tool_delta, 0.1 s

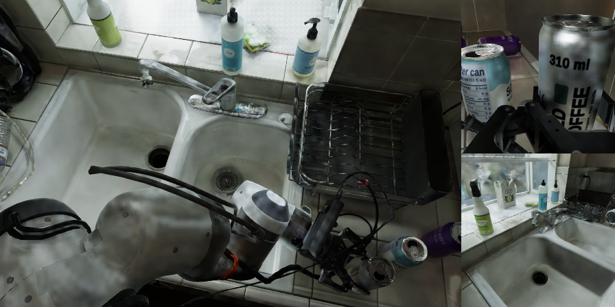R 305 740 84, 84 14 -52, -53 1 -85, 58. Camera 828, 0 88 47, 100 0 0

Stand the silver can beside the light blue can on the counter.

R490496506500498499499
